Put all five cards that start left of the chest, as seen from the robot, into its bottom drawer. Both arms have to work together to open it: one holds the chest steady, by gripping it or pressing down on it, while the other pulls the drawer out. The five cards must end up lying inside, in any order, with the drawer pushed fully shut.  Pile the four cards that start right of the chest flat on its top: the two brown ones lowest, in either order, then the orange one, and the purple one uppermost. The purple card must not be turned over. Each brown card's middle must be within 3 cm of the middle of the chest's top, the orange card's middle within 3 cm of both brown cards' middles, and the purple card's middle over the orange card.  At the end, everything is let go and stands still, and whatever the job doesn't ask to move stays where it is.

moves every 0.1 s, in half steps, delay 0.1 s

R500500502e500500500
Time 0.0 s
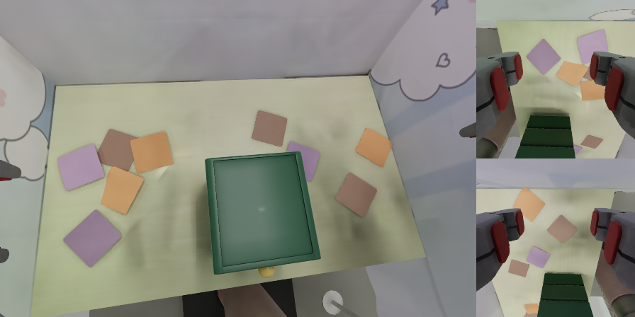C573 R631590277500600500511500401105e602532252 L420598253500600498492502600105e451541235

R491502511502500502500e500502500
R483504522506500505500e500504500
R476506532507500507500e500506500
R472506539509498507500e500510500
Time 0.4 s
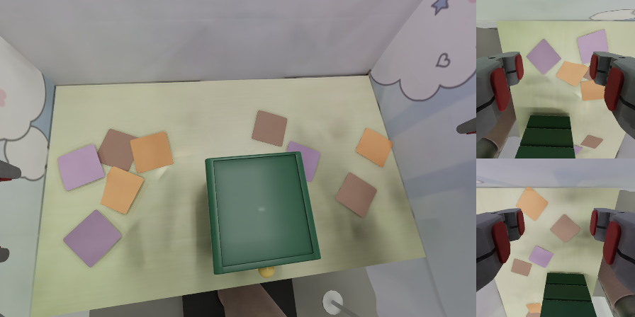C573 R630590280499600502510502401105e602533252 L420598253500600498492502600106e451541235

R465506544511498507500e500512500
R454506551513498509505e500514500
R446506552513498513500e502514500
R438504552512496515500e502514500
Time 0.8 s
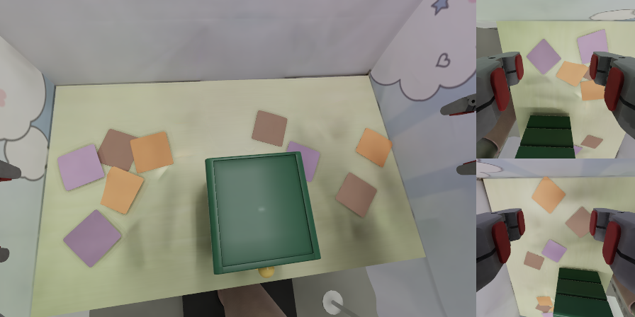C573 R622592291493599511511512401106e602536252 L420598253500600498492502600106e451541235

R426500550512494515500e502516500
R417500545510494517500e502518500
R407498538508494519500e502518498
R400496527506492521500e504520498
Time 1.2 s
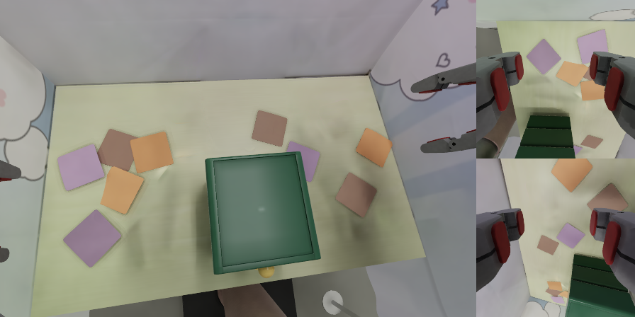C573 R606592302481596520512522403106e603540252 L420598253500600498492502600106e451541235

R394494515504490523500e504520498
R387494500500488522500e502520498
R383492483498486522500e500520496
R387492470494486521500e500520496
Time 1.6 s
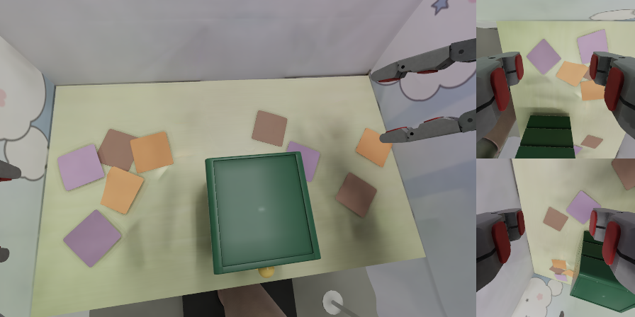C573 R582591304464591519515526405106e603544252 L420598253500600498492502600106e451541235

R388490456490486521500e502520496
R392490438488484521500e502520496
R401490427486484519500e501520494
R410490418484484516500e501518494
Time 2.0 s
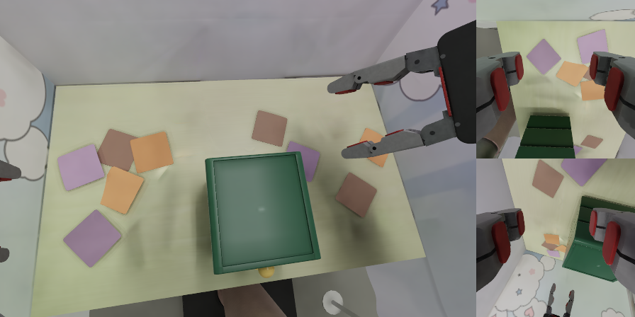C573 R559589293449586508522522405106e604549251 L420598253500600498492502600106e451541235

R421490411483482512500e501518494
R434490408481484510500e500514496
R446490408483484510500e501516494
R457490411483486508500e501516494
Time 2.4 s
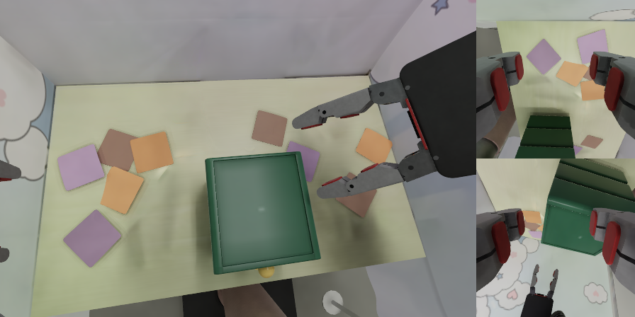C573 R543588274442581490532512406106e604553250 L420598253500600498492502600106e451541235

R467490418483488506500e500512496
R476490429485488504500e500508496
R482492442490490503500e498506498
R488494459492494501500e498504498
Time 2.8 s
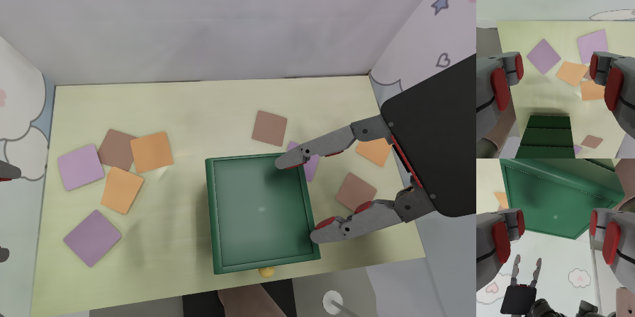C573 R536586258440577476540503408106e604556249 L420598253500600498492502600106e451541235

R492494477494496501500e500500500
R497494490e500500500
R498496496
R498496498
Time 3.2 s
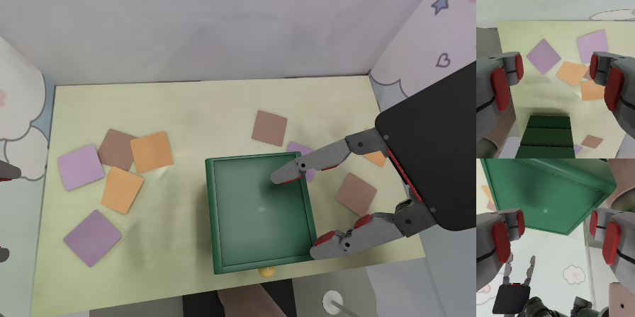C573 R535586254441576472543500410106e604556249 L420598253500600498492502600106e451541235

R498496498
R498496500
R498496498
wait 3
R500504500
R500510500
R500512500
R500512500e537510512
R500510500e545510515
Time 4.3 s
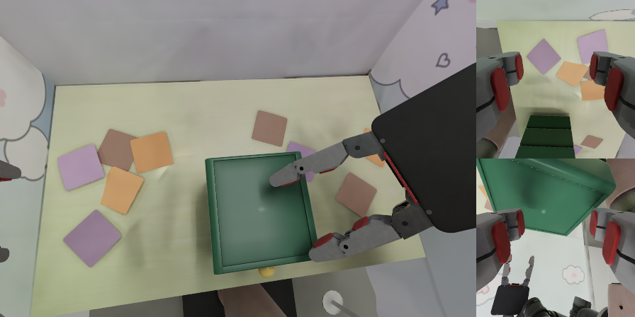C573 R534587253440575472543500410106e605558248 L420598253500600498492502600106e451541235

R506514503
R502510500
R500510500
R500508500e523504507
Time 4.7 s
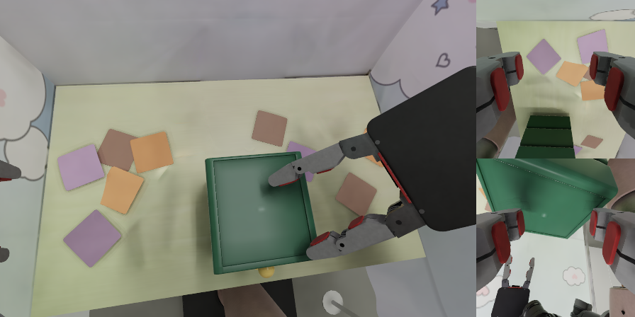C573 R535589253441575472543500410106e611559250 L420598253500600498492502600106e451541235

R500508500e527504509
R504512500
R502508500
R500508500
